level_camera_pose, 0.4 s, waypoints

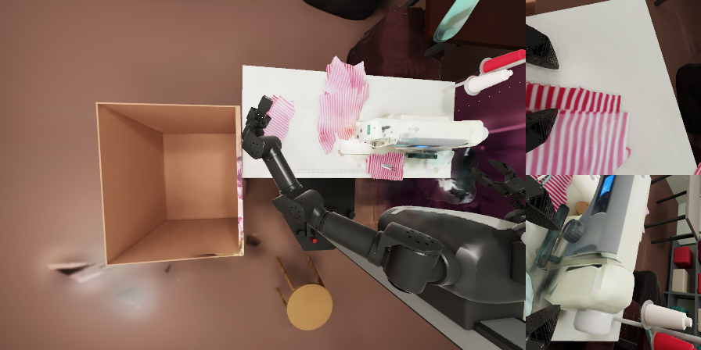R 1095 733 17, -31 58 75, 93 3 36, 92. L 121 952 265, 27 81 52, 89 0 -46, 51. Camera 965, 13 99 -5, 99 -13 0
R774683254469558575593503536092 L530738316527581552589500454051

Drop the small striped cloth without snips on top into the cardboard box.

L530739317526581552589500455051
